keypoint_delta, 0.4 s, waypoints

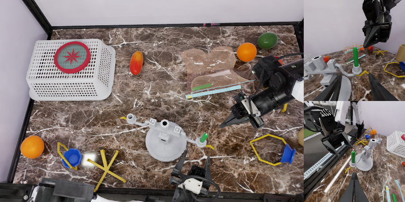R 156 638 207, -83 43 -36, -42 -5 91, 0. L 77 672 126, 35 1 94, 93 8 -35, 59. Camera 850, -7 91 41, 100 7 0

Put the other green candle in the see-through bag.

R498499498494486496495487496 L500500500504500498496500502
